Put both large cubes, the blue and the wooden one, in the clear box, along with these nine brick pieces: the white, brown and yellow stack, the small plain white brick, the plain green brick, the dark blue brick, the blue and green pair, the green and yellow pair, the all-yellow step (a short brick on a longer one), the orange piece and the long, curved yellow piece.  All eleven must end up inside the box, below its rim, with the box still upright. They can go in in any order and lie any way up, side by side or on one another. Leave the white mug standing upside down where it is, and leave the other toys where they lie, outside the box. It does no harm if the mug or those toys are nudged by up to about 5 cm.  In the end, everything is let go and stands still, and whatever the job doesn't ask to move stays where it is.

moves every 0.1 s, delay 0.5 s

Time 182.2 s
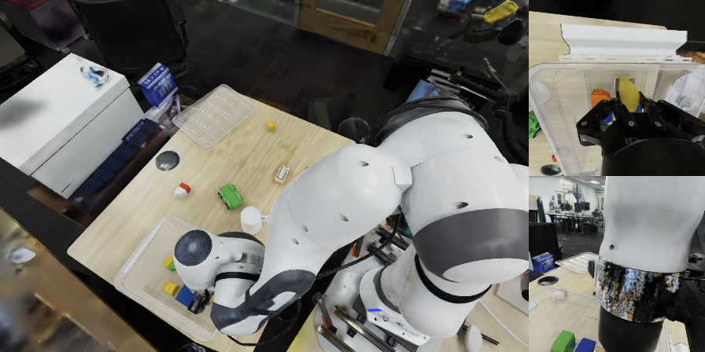C560 R462720279495599491454489412043e552577289

R495503497
R495503498
R495503498
R495503498
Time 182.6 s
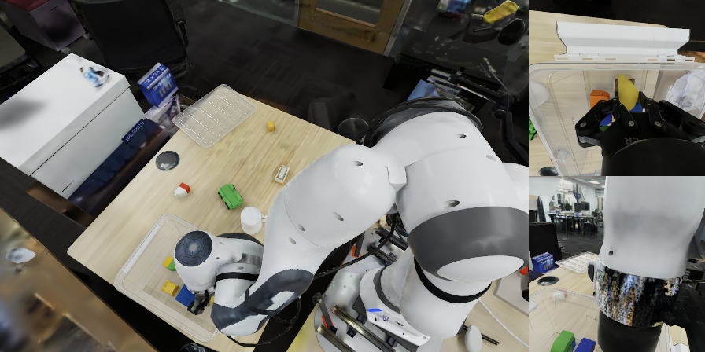C560 R462721279495599490454489412052e551577290

R495502499
R495501499
R496500499
R498500499
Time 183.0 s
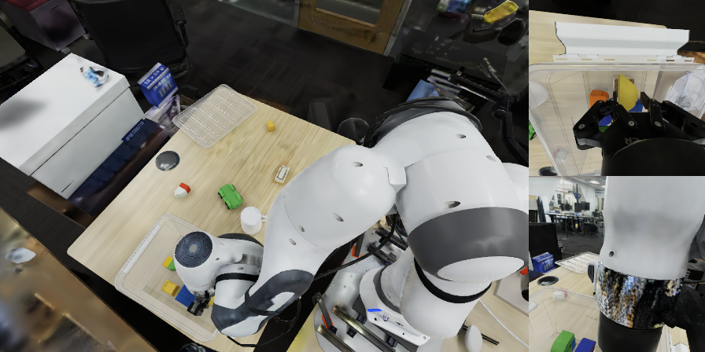C560 R462721279495599490454489412056e551577290

hold
hold
hold
hold
